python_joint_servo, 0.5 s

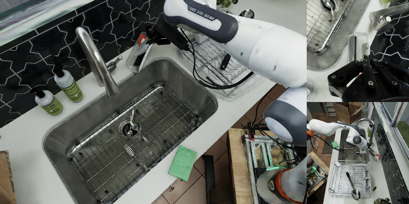R joints -21 28 -35 -86 54 125 26, 582 -520 411, 59 0 -81, 79 -21 57, 6. Camera 514 107 1043, 4 -47 -88, -100 -7 -1
arm.servo_j([-0.366, 0.490, -0.604, -1.508, 0.943, 2.182, 0.456])
arm.gripper.move(0.006)

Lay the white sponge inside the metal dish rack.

arm.servo_j([-0.313, 0.252, -0.674, -1.762, 0.888, 2.335, 0.500])
arm.gripper.move(0.000)
